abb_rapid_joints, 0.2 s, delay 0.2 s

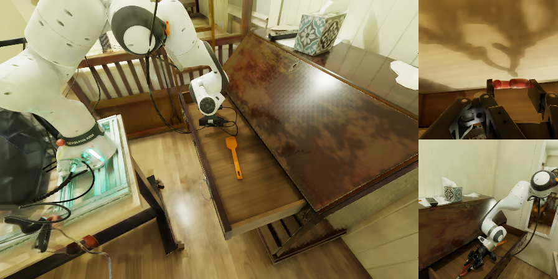R joints -21 56 27 -109 92 153 -159, 599 168 52, 35 71 -61, -89 46 2, 45. Camera 253 -628 667, 25 65 -72, 90 -44 -8
MoveAbsJ [-21.3,56.2,26.9,-108.8,92.1,152.8,-158.8], vmax, fine, tool0;
g_MoveTo 45.1;

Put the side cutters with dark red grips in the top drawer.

MoveAbsJ [-20.5,60.3,26.7,-105.1,92.7,152.9,-161.6], vmax, fine, tool0;
g_MoveTo 5.8;
